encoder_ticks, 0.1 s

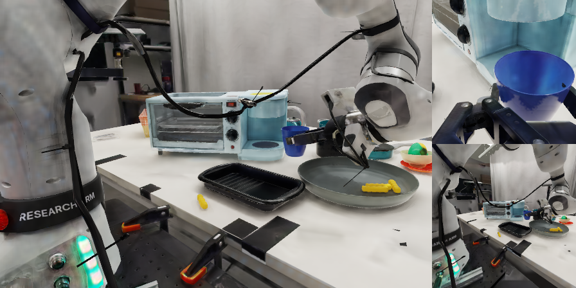R joints -36 50 16 -94 55 100 39, 615 -6 83, 8 95 -31, 100 -8 -1, 72. Camera -76 -405 286, 66 70 -26, 72 -69 -4
1637,2614,2230,977,2671,3188,2496,72

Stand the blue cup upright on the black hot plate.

1634,2605,2233,973,2674,3178,2501,32
